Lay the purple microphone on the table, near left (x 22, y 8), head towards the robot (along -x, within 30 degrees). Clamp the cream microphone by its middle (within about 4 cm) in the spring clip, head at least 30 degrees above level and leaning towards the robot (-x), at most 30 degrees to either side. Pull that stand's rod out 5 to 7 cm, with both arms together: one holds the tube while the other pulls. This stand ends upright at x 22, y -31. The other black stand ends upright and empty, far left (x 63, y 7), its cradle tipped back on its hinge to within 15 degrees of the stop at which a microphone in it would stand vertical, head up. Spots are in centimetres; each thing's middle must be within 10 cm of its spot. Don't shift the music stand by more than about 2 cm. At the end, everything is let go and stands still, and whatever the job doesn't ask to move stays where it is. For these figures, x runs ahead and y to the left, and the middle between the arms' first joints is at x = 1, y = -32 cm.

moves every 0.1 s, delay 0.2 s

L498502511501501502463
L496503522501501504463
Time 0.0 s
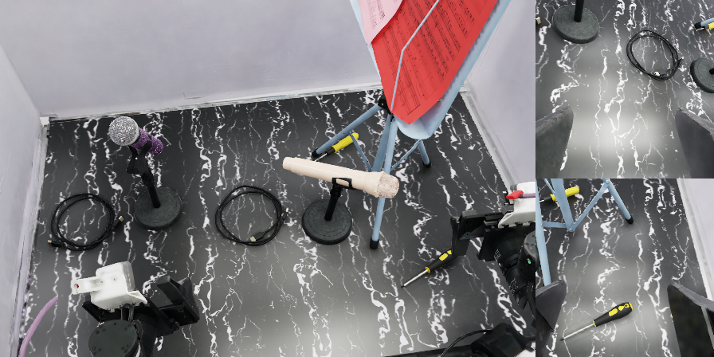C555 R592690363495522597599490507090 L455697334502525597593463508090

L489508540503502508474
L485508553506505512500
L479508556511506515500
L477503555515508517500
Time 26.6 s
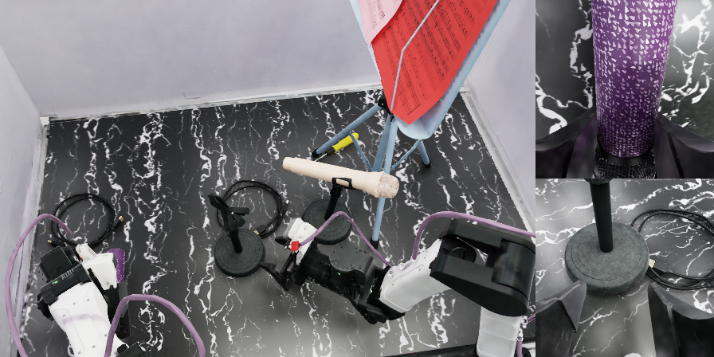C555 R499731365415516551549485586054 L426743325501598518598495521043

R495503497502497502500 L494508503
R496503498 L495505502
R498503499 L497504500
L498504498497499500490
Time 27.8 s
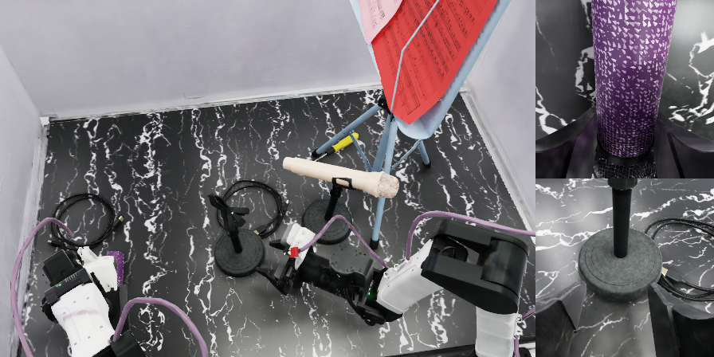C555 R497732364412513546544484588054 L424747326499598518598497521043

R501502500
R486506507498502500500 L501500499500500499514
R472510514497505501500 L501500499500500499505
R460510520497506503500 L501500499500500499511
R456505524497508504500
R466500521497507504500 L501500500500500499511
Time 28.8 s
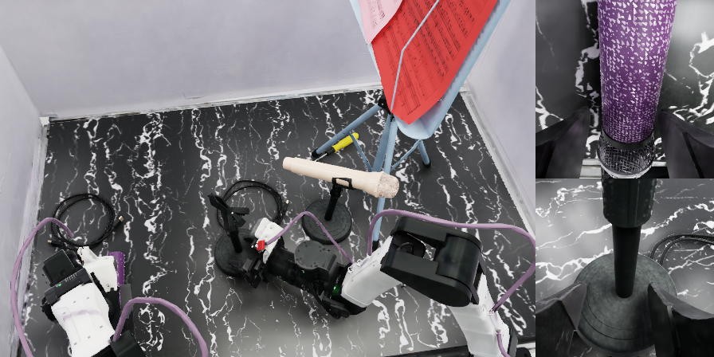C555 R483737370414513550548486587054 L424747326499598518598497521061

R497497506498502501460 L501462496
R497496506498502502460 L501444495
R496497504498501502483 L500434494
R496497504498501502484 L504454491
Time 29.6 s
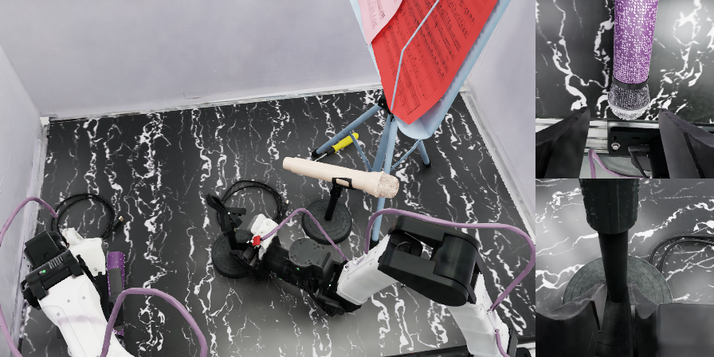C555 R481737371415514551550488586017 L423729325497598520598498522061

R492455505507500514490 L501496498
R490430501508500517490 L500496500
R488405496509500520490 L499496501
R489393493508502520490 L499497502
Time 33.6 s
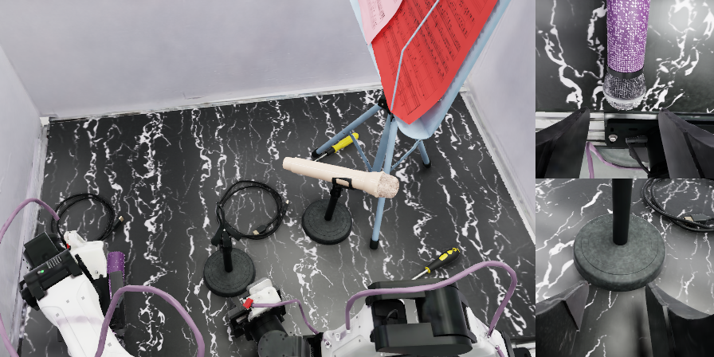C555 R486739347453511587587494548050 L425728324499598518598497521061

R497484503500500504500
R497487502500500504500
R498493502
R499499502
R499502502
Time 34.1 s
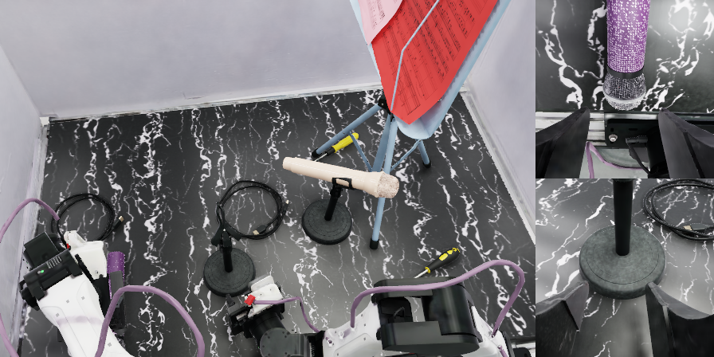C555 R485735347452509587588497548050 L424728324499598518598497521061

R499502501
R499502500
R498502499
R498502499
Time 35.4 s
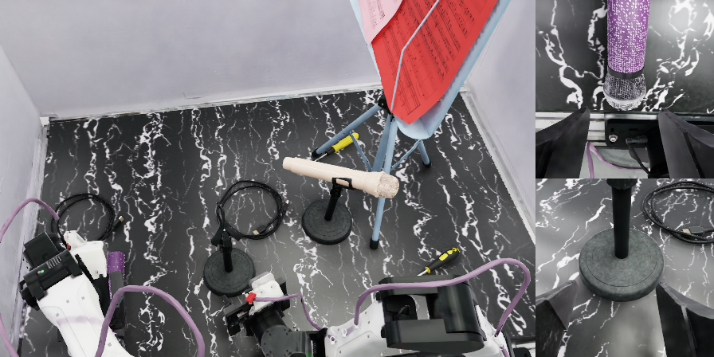C555 R487733347451510587587496549069 L424728324499598518598497521061

R579479507486499489500 L519492508509501506492
R584498507484499485500 L538486513520501508494
R587511507483499481500 L553486513527501508500
R588512509483499481500 L559490511532500503500
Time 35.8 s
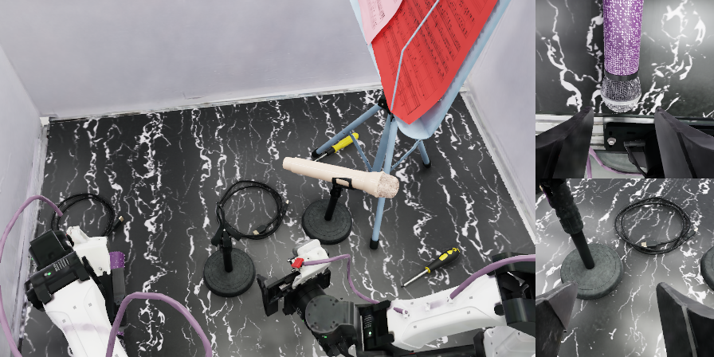C555 R505713350450517585586503550070 L427725326495596526598500519054

R589508509483499481500 L556493512534499498500
R589502506484498482500 L547497516531497492500
R588499502484497483500 L542499521528496489500
R586494491486495484500 L538502529524494490500
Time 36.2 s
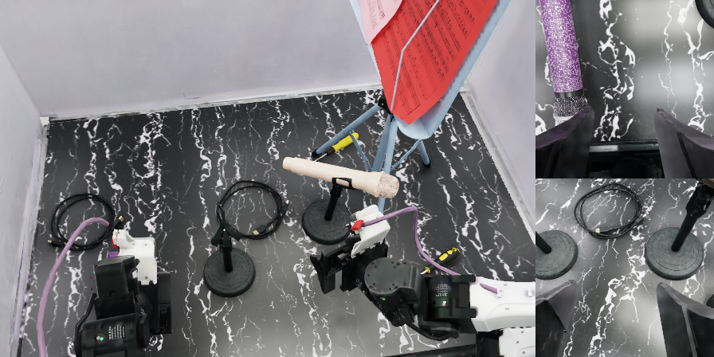C555 R530704356452529583587504549070 L447719329497580560600500506054

R582485483488492485500 L536501535523493491500
R572484472491491487500 L537501540523491495500
R564490466493490488500 L537500543523489498500
R544503466493490488500 L542500542524488502500
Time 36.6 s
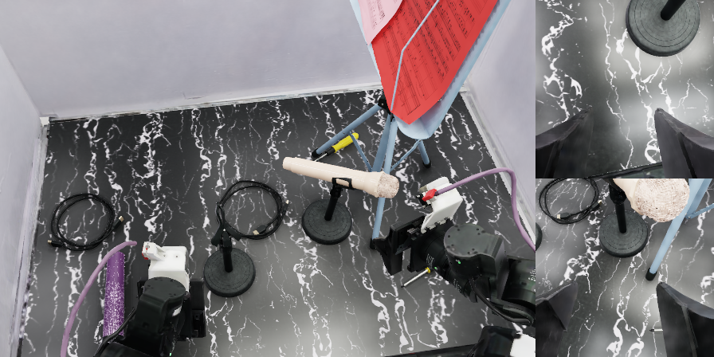C555 R557694358455536582588505547070 L463721334510565576599490496054

R529512471492491488500 L547499540526488504500
R514517480492492490500 L550495534529487504500
R506515487494494493500 L552490529531487503500
R503511493496496495500 L554487526531488500500
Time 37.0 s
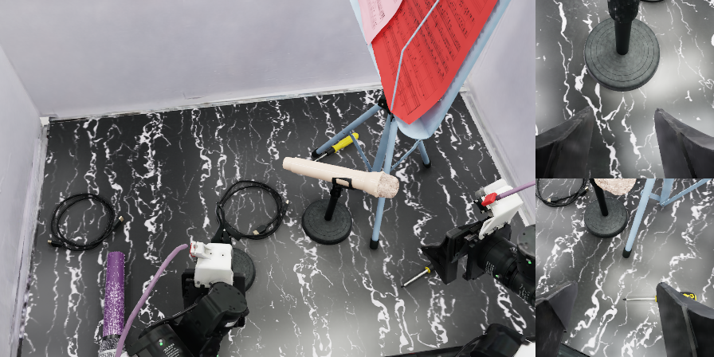C555 R572688350453539579586502551070 L480724343509553584600497492054

R500507495497498497500 L555485523529488498500
R500505497498499497500 L558483527526489494500
R500504498 L563482530523490492500
R501503500 L564489537520492491500
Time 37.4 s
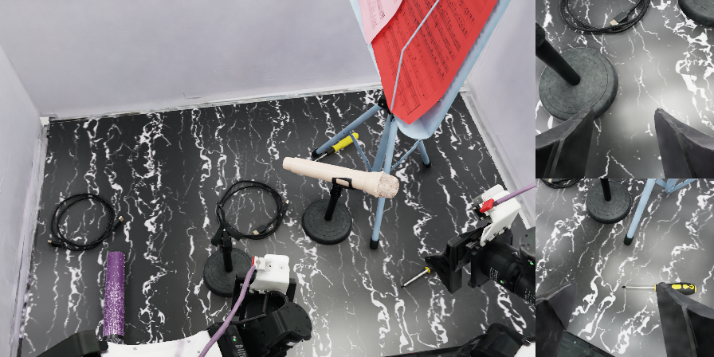C555 R573690348451543576584500554070 L499729348503536593599508494054

R501502501 L561497541517493492500
R501501502 L553506544515494494500
L545510546513495494500
L529510544512494495500
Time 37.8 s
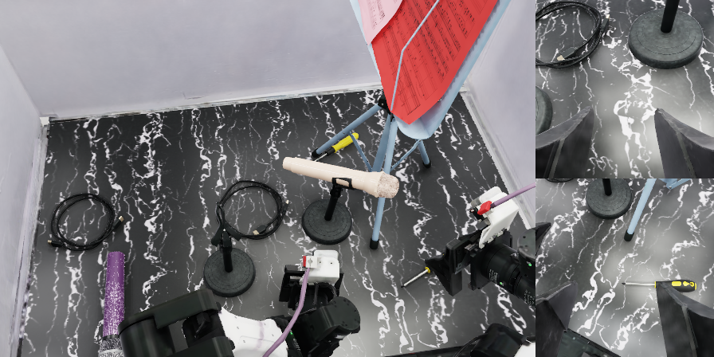C555 R573691347452545575584499555070 L521731359502522598600505497054

L519510539510495496500
L511506528508497497500
L506503519506498498500
L501499511504499499500
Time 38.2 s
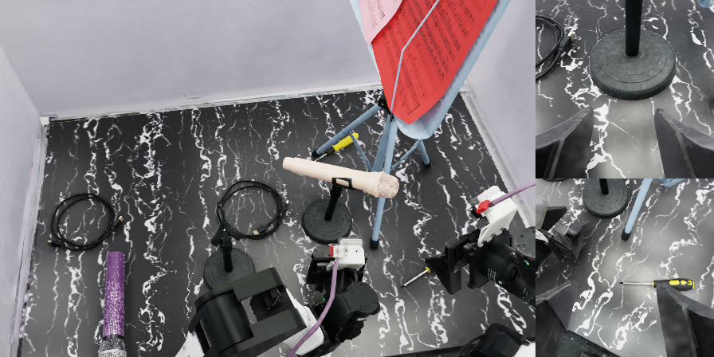C555 R573691348453546576584498554070 L532738372499513599600502501054

L499498506503499499500
L497500503
L496502502
L496504502
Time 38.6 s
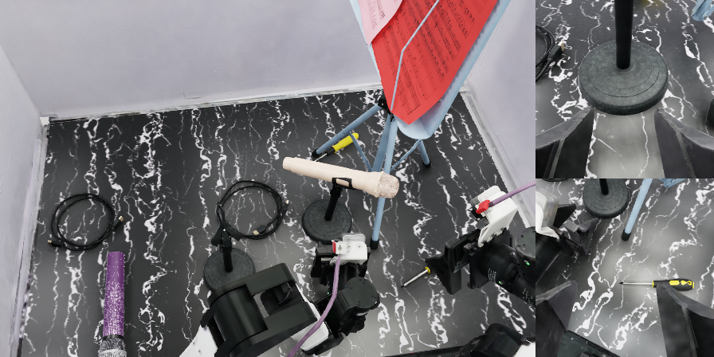C555 R573691348453545576584498554070 L534737375499509600600499501054

L496505502
L496505502
L496503501
L498500500
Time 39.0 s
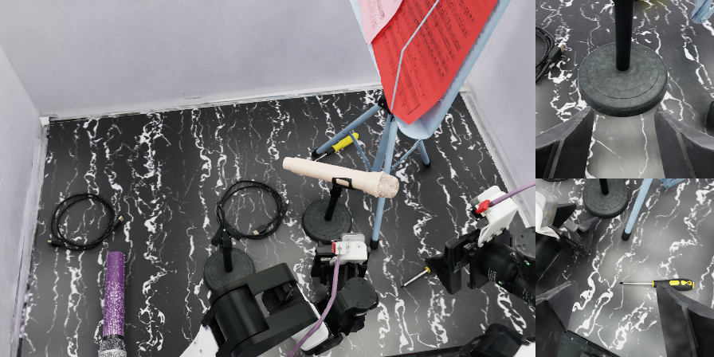C555 R573691348453545576584498554070 L534738375499508600600499501054

hold
hold
hold
hold
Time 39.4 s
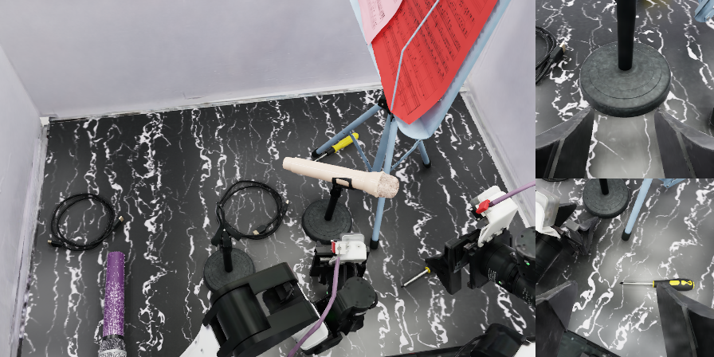C555 R573691348453545576584499554070 L533738375498508600600500502054

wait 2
L499500517
L500501535
L500501550
L502503555
L505505542498504503500
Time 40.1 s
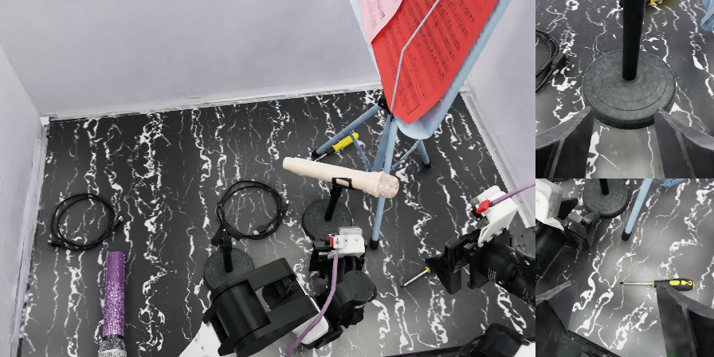C555 R573691348453545576584499554070 L532737381495507600600498505054

L508507529498505504500
L509507514497506504500
L508508506497505504500
L506506502497505504460
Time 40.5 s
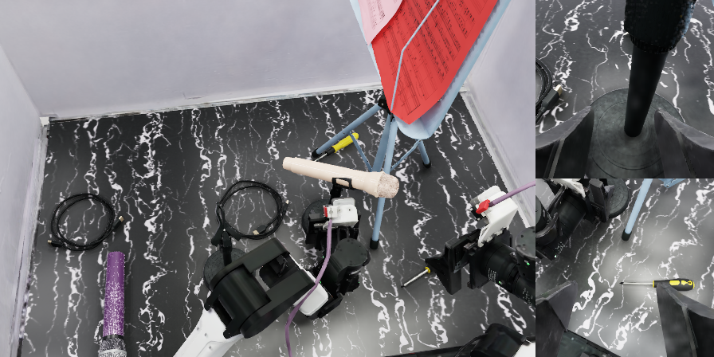C555 R573691348453545576584499554070 L531737395493506600600496508054

L505505502498504503460
L505504502498503502460
L503504501499502502483
L502504501499501501484
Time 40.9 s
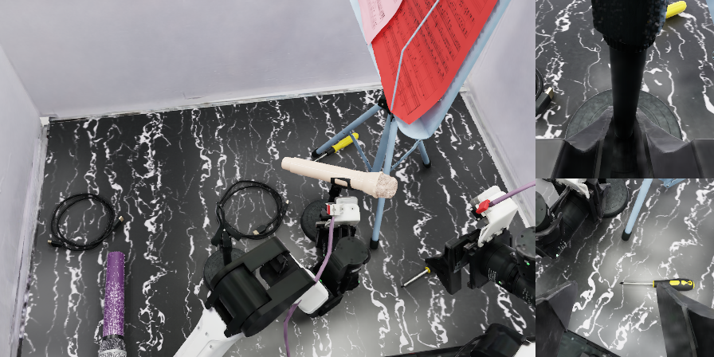C555 R573691348453545576584499554070 L533738395496507600600499504017

L502504501499501500484
L502504501
L502503501
L501504500
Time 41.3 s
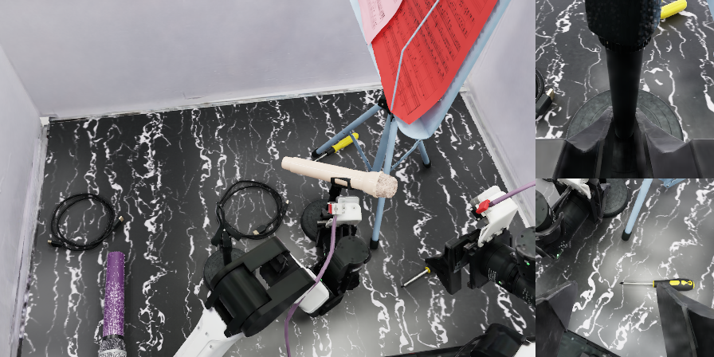C555 R573691348453545576584499554070 L533738396496508600600501504016

L501503500
L501503500
L501503500
L504487502504501494490
L507470504508500488490
L507444504510500486490
L507419504511500484490
L503409498511501484490
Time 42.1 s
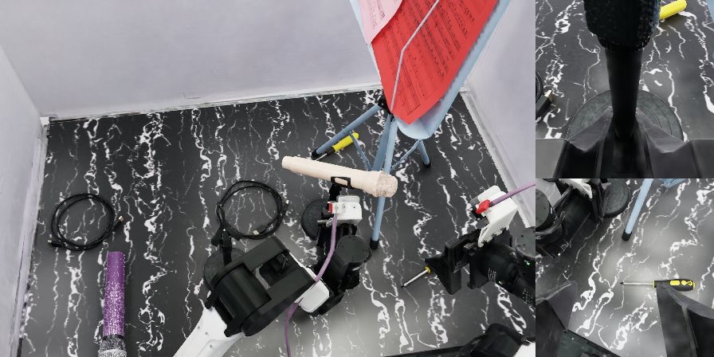C555 R573691348453545575584499554070 L533738396496508600600500504016

L500398492512502484490
L492402476514504483490
L484418461513507485490
L478439448512509487490
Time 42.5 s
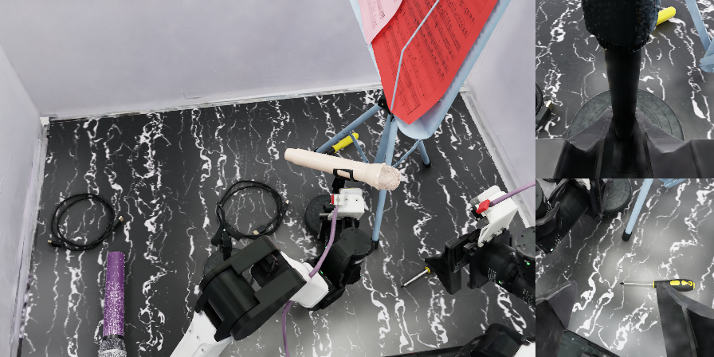C555 R573691348453545575584499554070 L534730395501509600600499499016

L481449443512511487490
R498500495495500498500 L487449445513512485490
R497499491490499497500 L489445449515512482490
R489496484482498490500 L495453466516507480490
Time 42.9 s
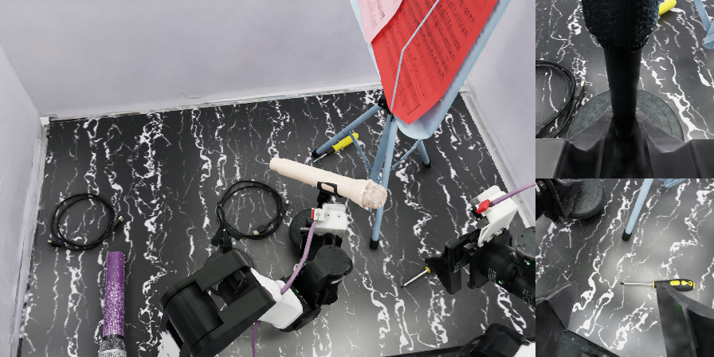C555 R573691348452545575584499554070 L525728381510513599599502490016

R485499481475499483500 L499465481516503479490
R469503483476494480500 L502483493513500484490
R462506490481494480500 L501500496509500489490
R463510497489493484500 L498513494506499496490
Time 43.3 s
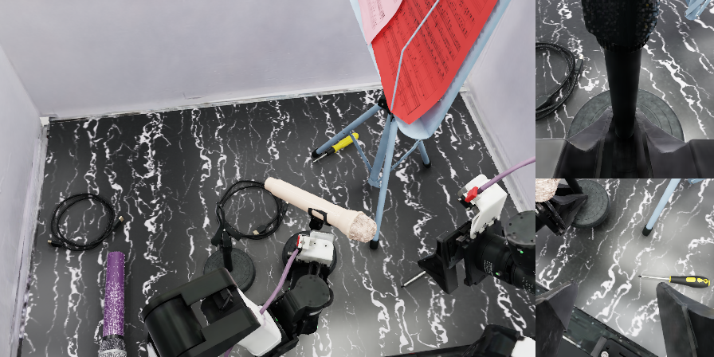C555 R565684344448556564579503561070 L522730370520511597598499480016

R464505500494491489500 L497516494504499498490
R470503503498492494500 L497505495504499498490
R472498503500491498500 L496504494
R478498502501492499500 L496504493
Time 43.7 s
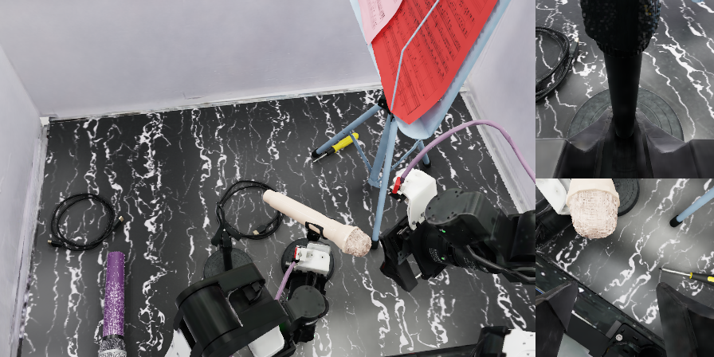C555 R550686343453572551573500568070 L522738370520509598598499480016

R484499501501493499500 L496505493
R492500501501495498500 L496505493
R497500501502496498500 L496505493
R500500500502497498500 L496505494
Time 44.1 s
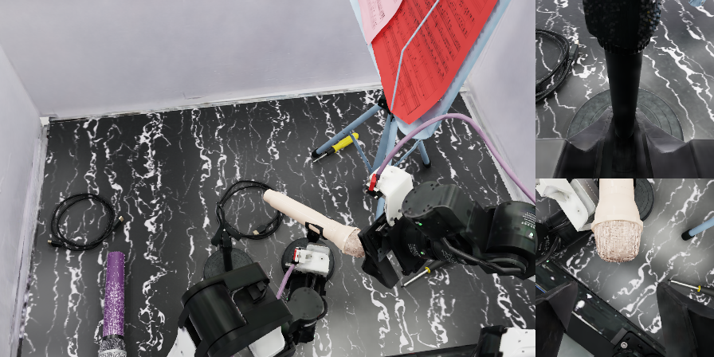C555 R543686344450572547570501572070 L522737370520508598598499480016

R501501500502498498500 L497505495
R502501500501498498500 L497505497
R503501501501498497500 L497505499
R503502501501499498500 L497505499
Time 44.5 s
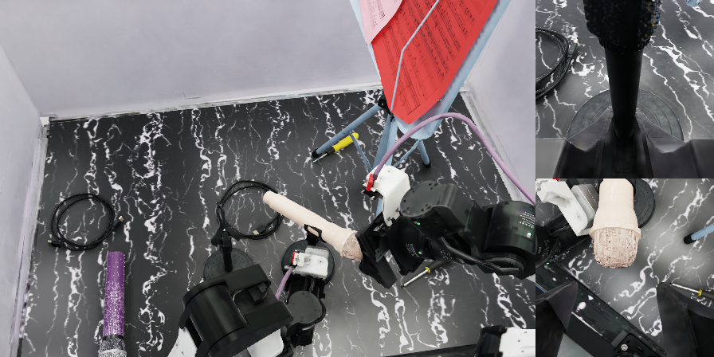C555 R542685344449572547568502573070 L522737369521507598598498479016

R503502501 L497505499
R503502501 L497505499
R503502500 L497505499
R502502500 L497505500
